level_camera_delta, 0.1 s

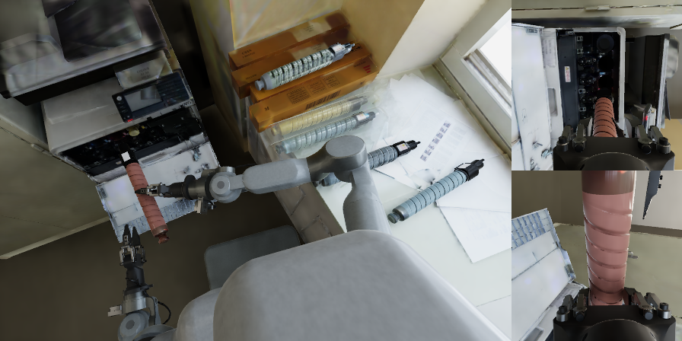R -377 829 231, -95 32 3, -32 -93 -18, 47. L -394 822 110, -26 -1 97, 0 -100 -1, 51. Camera 839, 0 94 35, 100 0 0

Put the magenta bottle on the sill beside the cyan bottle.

R533482495501502501456 L478504515499501500501
